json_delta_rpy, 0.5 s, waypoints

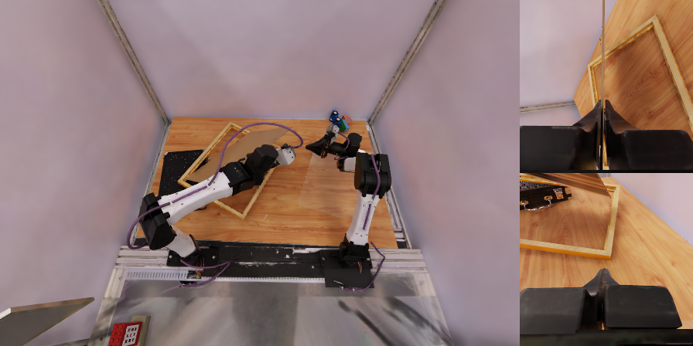R 485 -190 107, 33 94 0, 94 -33 -2, 0. L 334 39 269, 88 -21 -44, -48 -42 -77, 4. Camera -167 14 959, 51 2 -86, 1 -100 -2

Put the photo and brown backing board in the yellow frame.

{"right": {"position": {"x": 0.0, "y": 0.0, "z": 2.0}, "rotation": {"roll": 0.0, "pitch": -0.3, "yaw": -0.1}}, "left": {"position": {"x": 6.3, "y": 6.7, "z": -11.1}, "rotation": {"roll": 0.0, "pitch": 0.5, "yaw": 0.9}, "grip": 0.00}}
